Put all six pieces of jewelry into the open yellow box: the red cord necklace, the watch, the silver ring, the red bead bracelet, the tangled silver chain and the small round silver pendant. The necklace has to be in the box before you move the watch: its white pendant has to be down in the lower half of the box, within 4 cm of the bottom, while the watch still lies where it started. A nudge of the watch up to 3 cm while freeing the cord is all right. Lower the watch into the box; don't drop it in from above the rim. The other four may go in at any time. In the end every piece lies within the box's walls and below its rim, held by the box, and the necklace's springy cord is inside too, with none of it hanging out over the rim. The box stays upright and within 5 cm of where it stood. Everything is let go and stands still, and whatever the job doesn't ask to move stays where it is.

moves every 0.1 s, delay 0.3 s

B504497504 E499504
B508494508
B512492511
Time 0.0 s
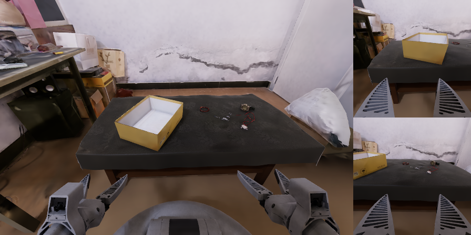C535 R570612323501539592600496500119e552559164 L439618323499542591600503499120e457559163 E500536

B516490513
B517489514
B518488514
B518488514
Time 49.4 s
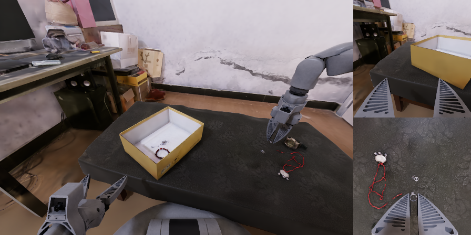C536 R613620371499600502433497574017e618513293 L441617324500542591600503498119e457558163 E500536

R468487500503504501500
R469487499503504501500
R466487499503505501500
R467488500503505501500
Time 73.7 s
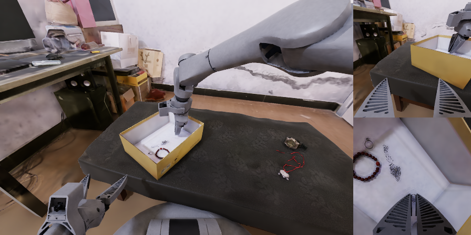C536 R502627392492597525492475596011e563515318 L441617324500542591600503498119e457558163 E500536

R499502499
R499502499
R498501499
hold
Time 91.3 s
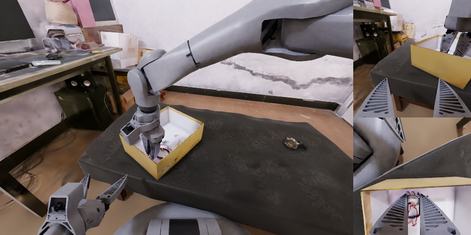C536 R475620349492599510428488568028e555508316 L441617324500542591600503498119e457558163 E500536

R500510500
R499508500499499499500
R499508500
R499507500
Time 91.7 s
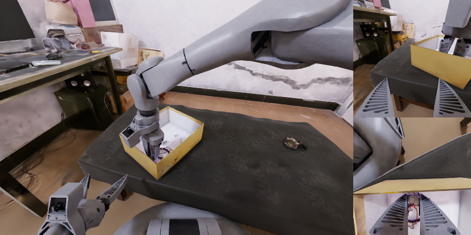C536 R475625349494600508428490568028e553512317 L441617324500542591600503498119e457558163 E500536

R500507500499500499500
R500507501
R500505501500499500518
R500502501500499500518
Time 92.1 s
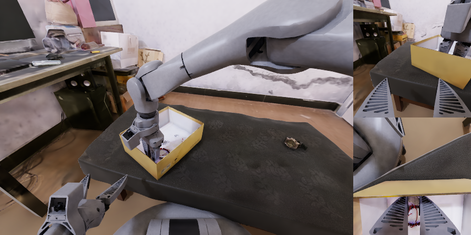C536 R475627349495600507427492568028e552513317 L441617324500542591600503498119e457558163 E500536

R499501501500500500512
hold
hold
hold
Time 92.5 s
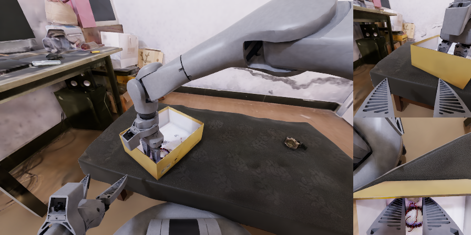C536 R475628349495600506427493568044e552515317 L441617324500542591600503498119e457558163 E500536

hold
hold
hold
hold
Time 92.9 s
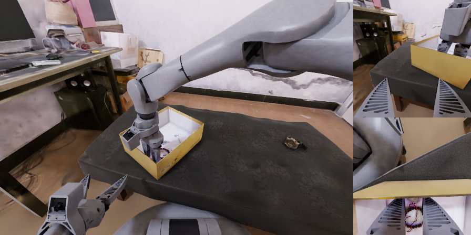C536 R475628349495600506427493568044e552515317 L441617324500542591600503498119e457558163 E500536

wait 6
R500487500501500501500
R500474500
R500457501503500502500
R500448501504500503500
R502443502504500503500
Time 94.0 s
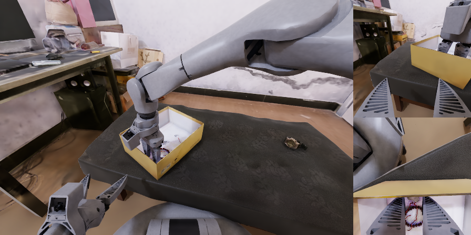C536 R475624349495600507427492568044e553511317 L441617324500542591600503498119e457558163 E500536

R504443503504501503500
R516449504504503502540e527472492
R529456506504504502540e535475490
R536474508504504502537
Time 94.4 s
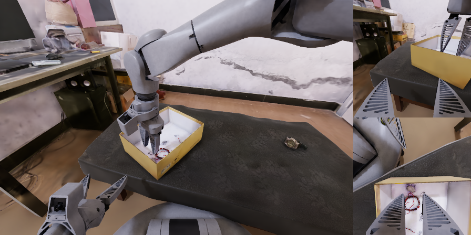C536 R475604349491599512427486567044e560500314 L441617324500542591600503498119e457558163 E500536

R537486508503504501518
R536494506502505501509
R535496507502505501500
R537498506502505501500
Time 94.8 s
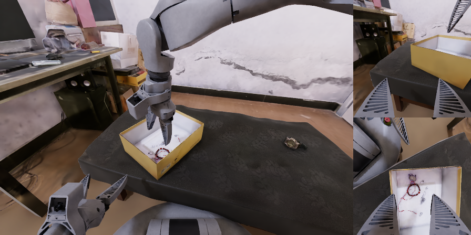C536 R488593351491598517431482570097e572492311 L441617324500542591600503498119e457558163 E500536

R535498507502504501500
R535498507502504500500
R536498507502505500500
R535498506502504500500e529506490
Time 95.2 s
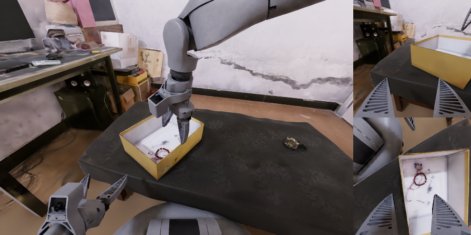C536 R502593354491598519436479574098e584490307 L441617324500542591600503498119e457558163 E500536

R535499507502504500500e529509490
R535502505500505500500
R535503504500505499500
R534500505501504499500
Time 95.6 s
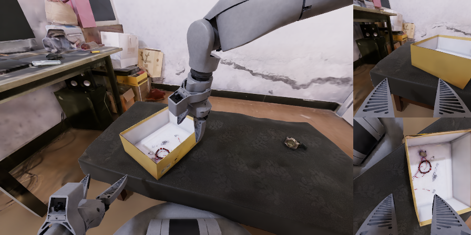C536 R516592356493597523440477576098e594491303 L441617324500542591600503498119e457558163 E500536

R535500505501504499500
R534500505500504499500
R533501505500504499500
R534502505500504499500
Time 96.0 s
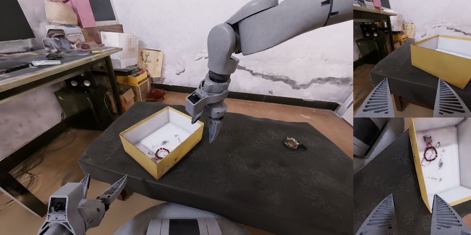C536 R531594359496597523445479581098e603493298 L441617324500542591600503498119e457558163 E500536

R533502504500504498500
R532501505500504498500
R533502505500504498500
R533502506500504498500
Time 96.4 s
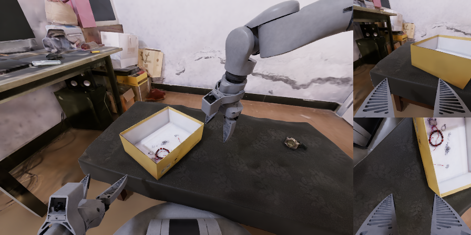C536 R546596361501597523450481584098e610494294 L441617324500542591600503498119e457558163 E500536

R533502506500504498500
R534502506500504498500
R533502506499504498500
R533502506499504498500
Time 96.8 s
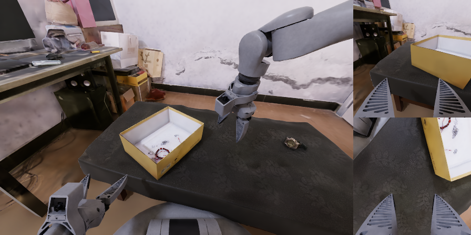C536 R560598362506597522454483587098e614495290 L441617324500542591600503498119e457558163 E500536

R534503506500504498500
R532502505500504498500
R533502506499504498500e503496494
R535503507499504497500e502495494
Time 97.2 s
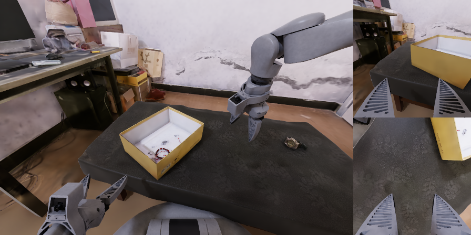C536 R574600365511597521459486590098e617497287 L441617324500542591600503498119e457558163 E500536

R531501507500504498500
R532502506500504498500
R535503506500504497500
R533503506499504497500
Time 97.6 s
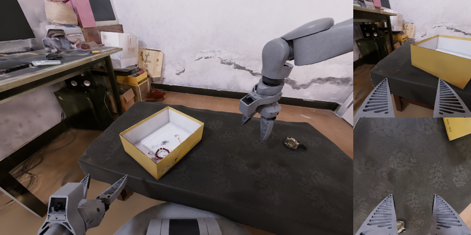C536 R588601367516597519464488593098e619497285 L441617324500542591600503498119e457558163 E500536

R533504505499504498500e500497498
R535506504499504498500e500498498
R531502506500504498500
R532502506500504498500
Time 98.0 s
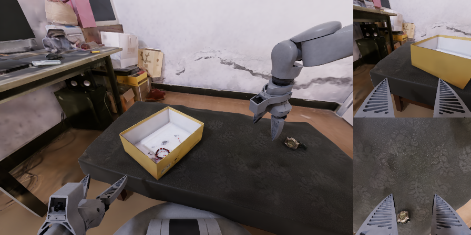C536 R603604369521596516469491595098e620498283 L441617324500542591600503498119e457558163 E500536

R535505505499504497500
R534507504498504497500
R534507504498504497500
R535507503499504498500
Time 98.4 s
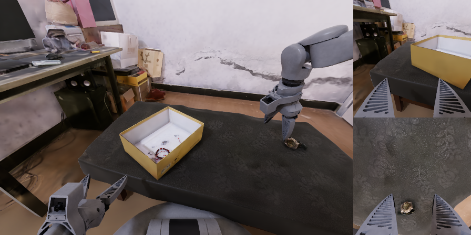C536 R616604372526595515475492596098e620499284 L441617324500542591600503498119e457558163 E500536

R534507503499504498500
R534507503499504497500
R534507503499504497500
R531507503498504498500
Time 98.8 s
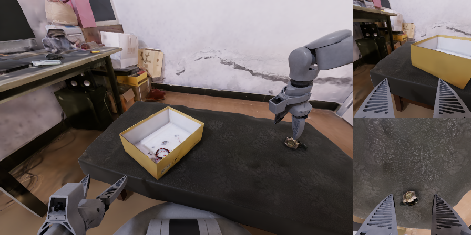C536 R631606374530595512481494598098e620502285 L441617324500542591600503498119e457558163 E500536

R520505501
R514504502499501499500
R514503503500501499500
R514503503500502499500
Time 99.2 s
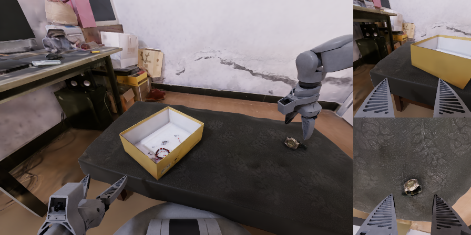C536 R643608375534594508486496599098e620505287 L441617324500542591600503498119e457558163 E500536

R511503503
R507502502
R505502501499500500500
R504501502
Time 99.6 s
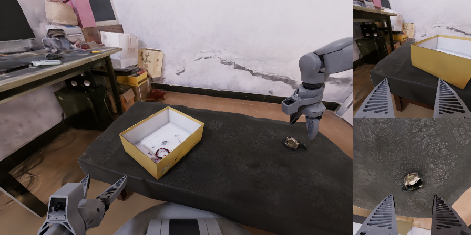C536 R649609376536593507489496599098e620507289 L441617324500542591600503498119e457558163 E500536

R503502502500500500500
R503502501
R503501501500501500500
R504501501
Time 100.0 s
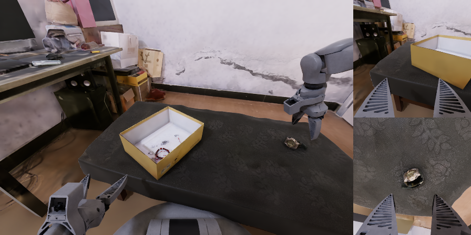C536 R652609376537593507489497599098e619509290 L441617324500542591600503498119e457558163 E500536

hold
R498501501
R496501501
R496501501
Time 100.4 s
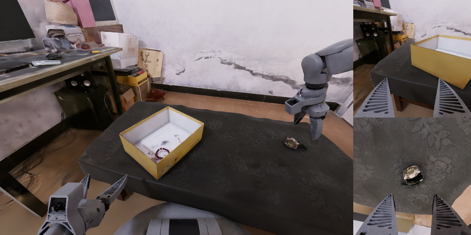C536 R654610376538592506491497600098e619509291 L441617324500542591600503498119e457558163 E500536

R496501500
R496501500
R497501500
R498500501
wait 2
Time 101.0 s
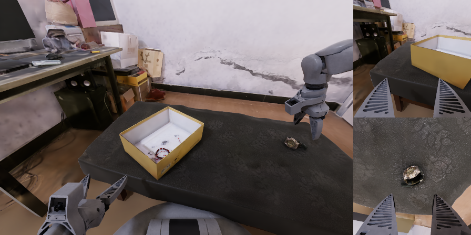C536 R654610376538592506490497599098e619510291 L441617324500542591600503498119e457558163 E500536

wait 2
R496506501500499500500
R491511501500497500500
R488520501500496500500
R490526501500496499500
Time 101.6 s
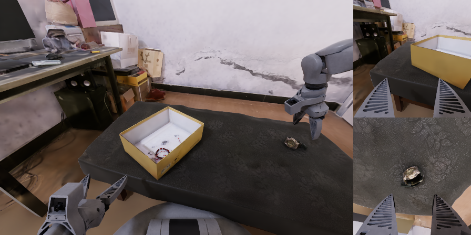C536 R653610377537593507490497599098e619510291 L441617324500542591600503498119e457558163 E500536

R496518500
R500516499
R503518500
R503519499
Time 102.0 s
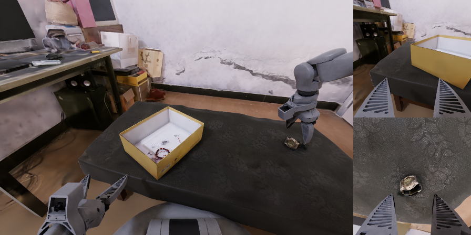C536 R648618378536593508485497599098e619512292 L441617324500542591600503498119e457558163 E500536

R503511500
R502508500
R502509501
R502509500
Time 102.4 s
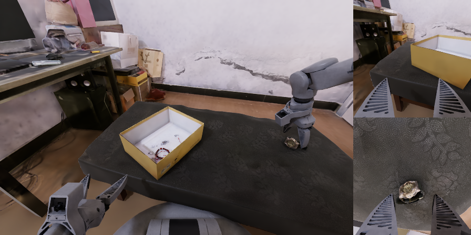C536 R648625377536593508485497599098e618514293 L441617324500542591600503498119e457558163 E500536

R502508500
R502506501
R502505501
R502505501
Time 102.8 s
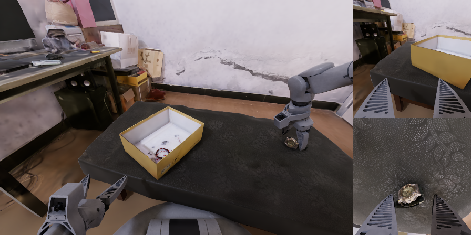C536 R648628377537593508484497599098e618516293 L441617324500542591600503498119e457558163 E500536

R501505500
R501505500
R501503500
hold
